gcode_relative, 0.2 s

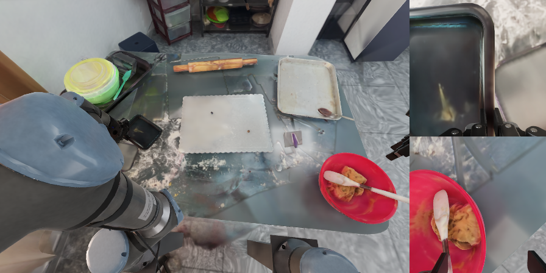R 374 -604 148, -23 31 -92, 60 -70 -38, 87. L 416 433 62, 15 -9 -98, -85 50 -17, 12. Camera 70 4 773, 47 9 -88, 9 -99 -5

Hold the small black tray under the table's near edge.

T1 G91 G1 X0.0 Y0.0 Z0.0 A0.0 B0.0 C0.0 S87.1
T2 G91 G1 X3.0 Y-11.7 Z0.2 A0.0 B0.4 C0.1 S0.1
